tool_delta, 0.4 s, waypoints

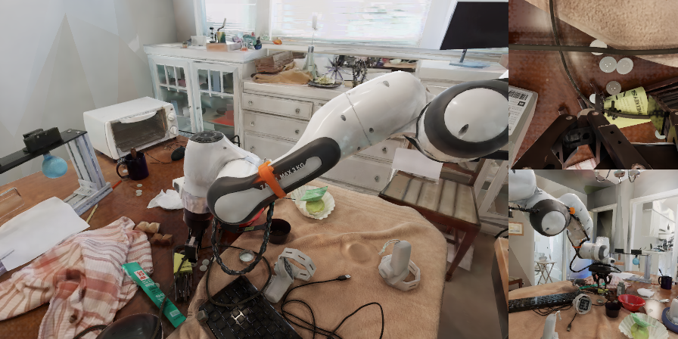R -163 566 517, -18 98 -1, -9 -2 -100, 49. Camera 625, 0 51 86, 100 1 0

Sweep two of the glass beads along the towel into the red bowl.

R526497547505500512500
